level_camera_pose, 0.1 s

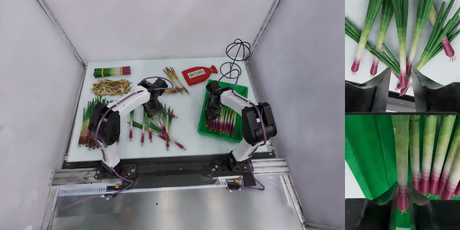R 202 920 450, -4 99 14, 96 8 -27, 13. L -101 871 440, -8 99 15, 89 1 46, 34. Camera 963, -1 89 45, 100 1 0
R550730363496599514596508473013 L475718360492599515589501546034

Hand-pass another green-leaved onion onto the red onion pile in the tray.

R550730363496599514596508473011
